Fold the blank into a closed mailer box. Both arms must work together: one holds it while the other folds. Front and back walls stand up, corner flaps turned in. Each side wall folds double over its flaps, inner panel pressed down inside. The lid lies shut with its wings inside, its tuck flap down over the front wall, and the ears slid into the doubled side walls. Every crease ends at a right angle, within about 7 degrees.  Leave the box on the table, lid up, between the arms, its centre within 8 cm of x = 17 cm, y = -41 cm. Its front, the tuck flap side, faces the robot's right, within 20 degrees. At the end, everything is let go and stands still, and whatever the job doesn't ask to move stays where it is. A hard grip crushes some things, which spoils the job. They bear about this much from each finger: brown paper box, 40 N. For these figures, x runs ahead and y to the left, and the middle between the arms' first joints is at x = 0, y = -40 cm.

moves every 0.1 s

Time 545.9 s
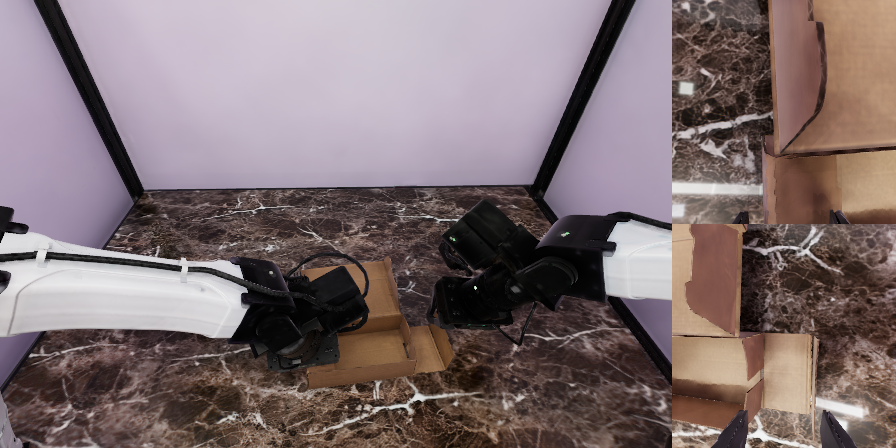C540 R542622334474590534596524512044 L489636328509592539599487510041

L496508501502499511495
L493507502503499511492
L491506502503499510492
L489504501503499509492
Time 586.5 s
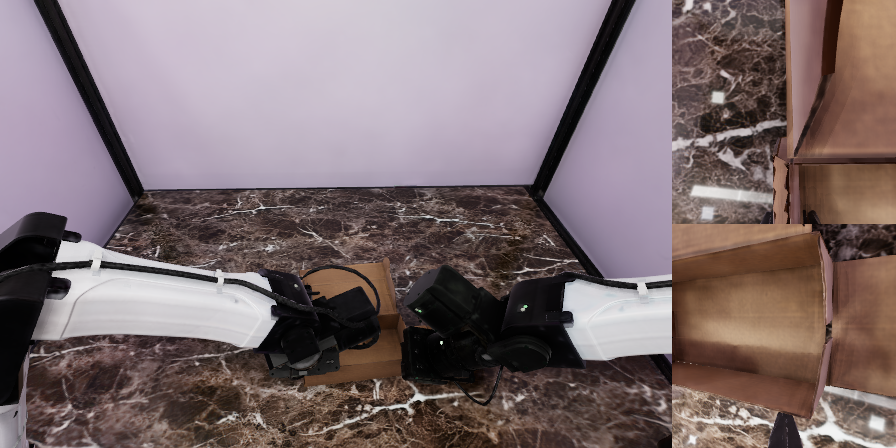C540 R525633319461587529592538508000 L485641328494591541599501510013

hold
hold
hold
hold
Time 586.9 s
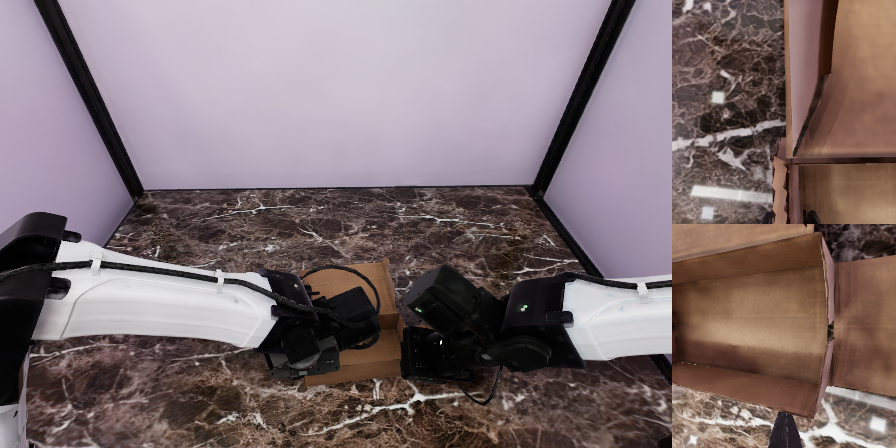C540 R525633319461587529592539508000 L485641328494591541599501510013

hold
hold
R501502500
R501502500
R501502499 L499500499
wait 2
R502501500
R502501500 L498500500500500500495
L498500500500500500495
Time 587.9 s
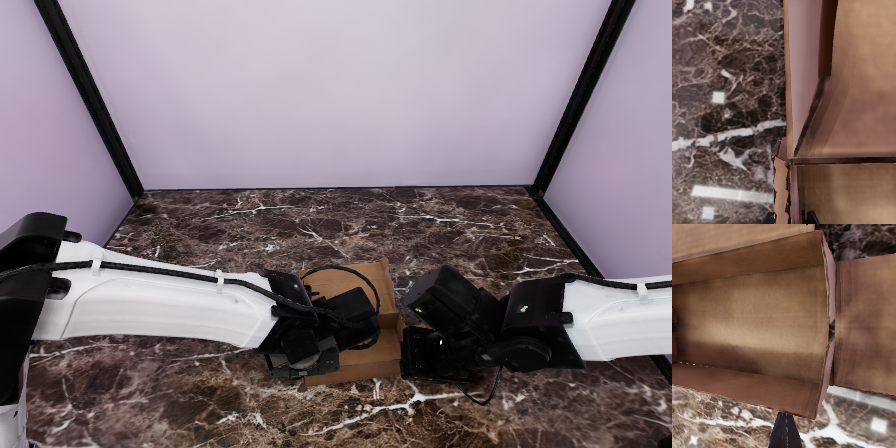C540 R525633319460587529592539508000 L485641328494591541599502510010

hold
hold
hold
hold
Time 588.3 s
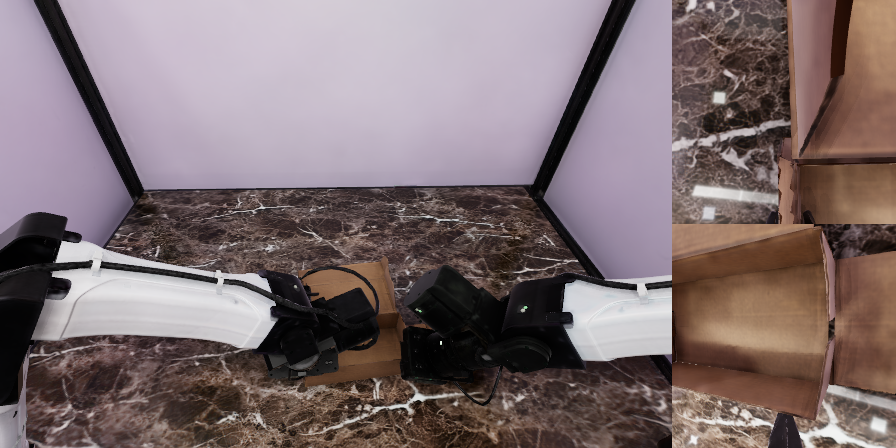C540 R525633319460587529592539508000 L485641328494591542599502510008

hold
hold
hold
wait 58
L501500500500500500505
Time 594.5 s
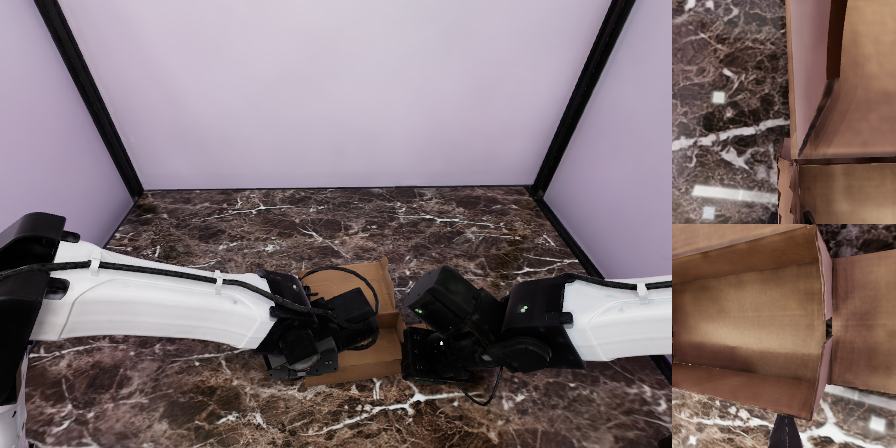C540 R525633319461587529592538508000 L485641328494591541599502510009

L500500500500500500505
hold
hold
hold
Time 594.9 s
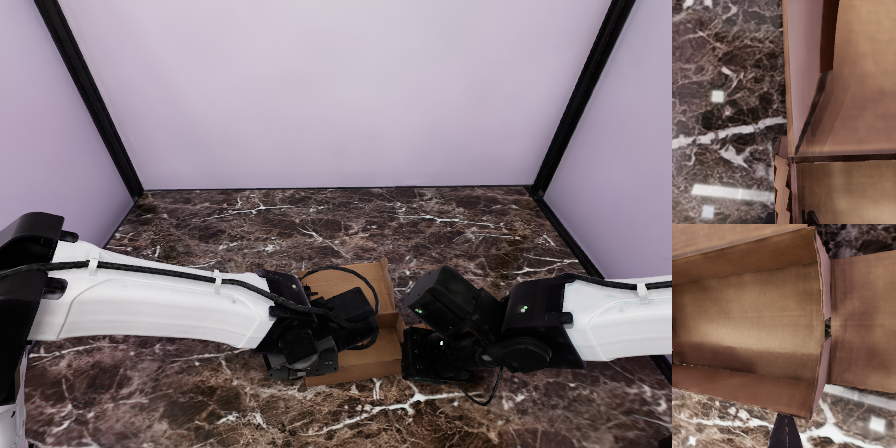C540 R525633319461587530592538508000 L485641328495591541599501510012

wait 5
R499500500499500503500 L500500501
R499500499499500506500 L500499501501500502500
R499500499499500508500 L499499501500500503500
R500500498498499509500 L499499501500500505500
R498497498499499509500 L500499502500499506500
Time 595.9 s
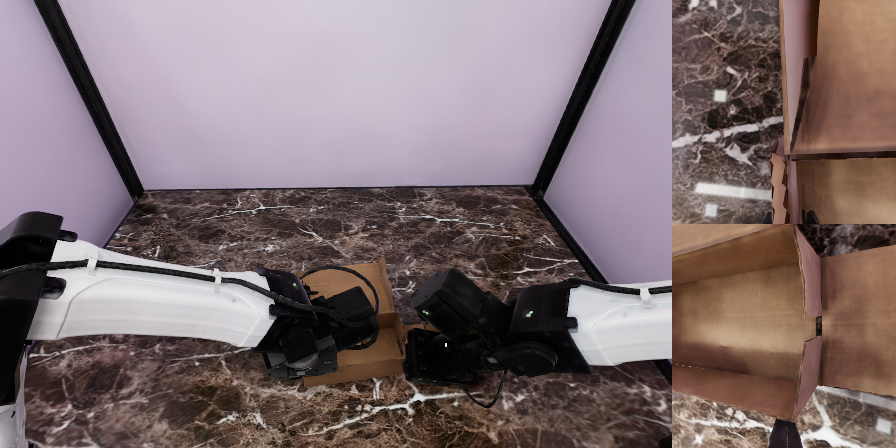C540 R526634319458586529591542507000 L485640327493591540599503510012

R496495499499499508500 L500500502500499507500
R496496498499499506500 L499505502501499507500
R496497498499499505500 L497508501501500506500
R498498497499499503500 L497508500501500505500
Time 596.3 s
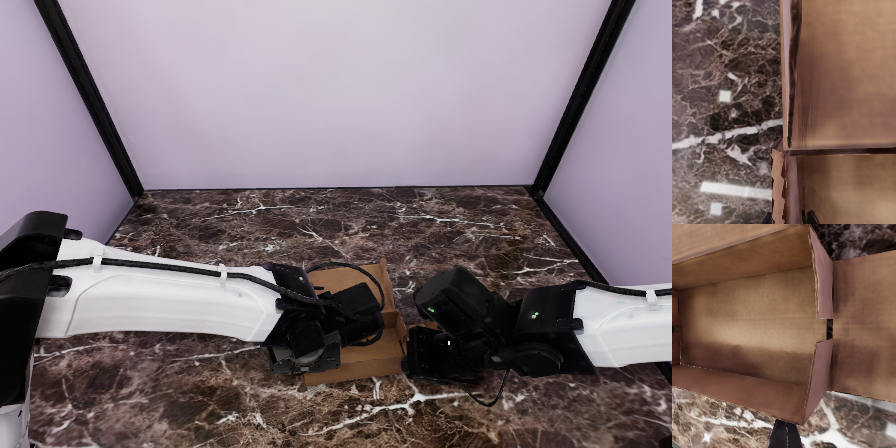C540 R525634319454584529589546507000 L485639328491591540599505510012

R499499497499499503500 L498507500501500504500
R499498498 L498508500501499504500
L499507501501500503500
L500505501
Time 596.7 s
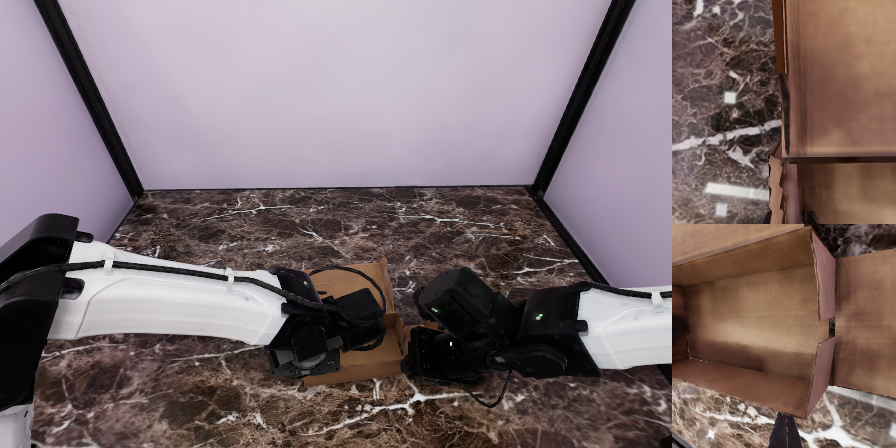C540 R525633319452583528588548507000 L484641328489591541599508510012

L501503501
L501503501500499500495
L501503501500499500495
L501503500
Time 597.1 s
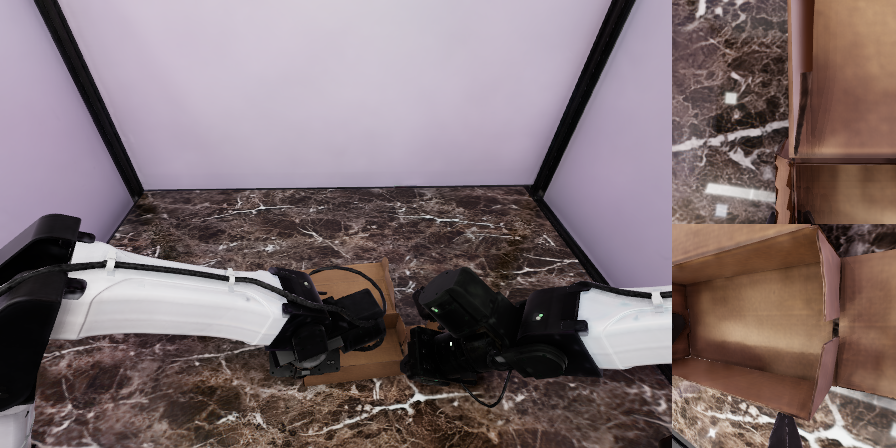C540 R525633319452583528587548507000 L484641328488590541599508510008

L501503500
L501503500
L501503500
L500503499
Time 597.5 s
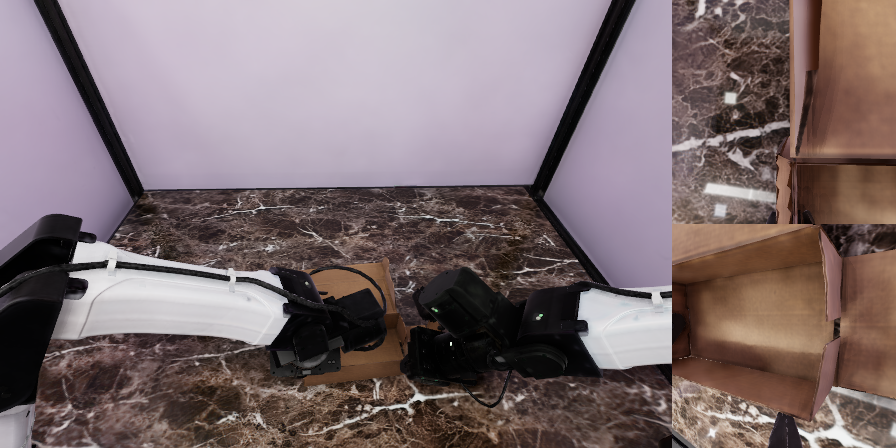C540 R525633319452583528587548507000 L484641328488590541599508511008

L500502499
L499502499
L499502499
L499502499
L500502499
L500502499
L500502499
L500502499
L499502499
L500502499
L500502499
L499502499
L499502499
L499502499
L500502499
hold
hold
L500501499
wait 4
L501500500500500498500
L501500499500500497505
L502500499500500497505
L502500500500500496506
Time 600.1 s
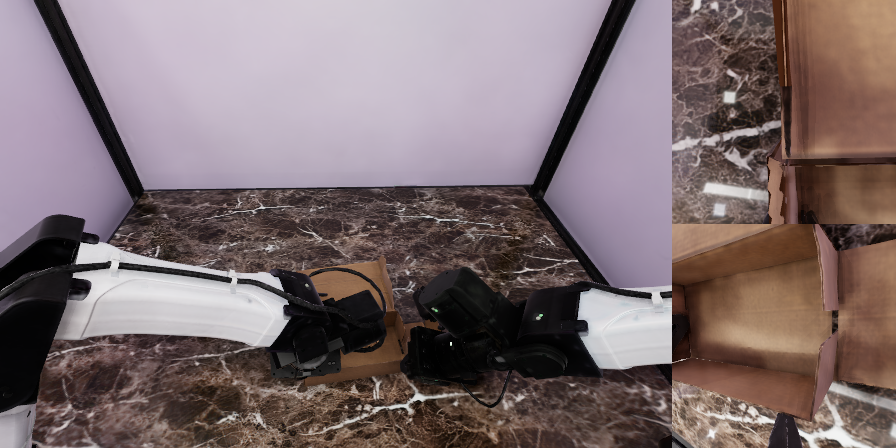C540 R525633319452583529587548507000 L485642328488591541599508511012

L502497500501500495500
L503494501501500494500
L503491502502500494500
L503490502502500494500
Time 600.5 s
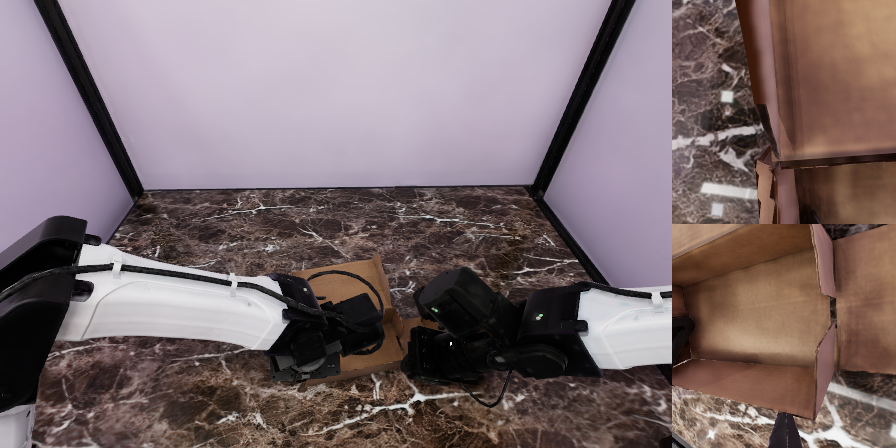C540 R525633319452583529588548507000 L485643328490591541599506511014

L504490502501500495500
L504490502501500495500
L504490502501500496500
L504490502501500496500
L504490502501500496500
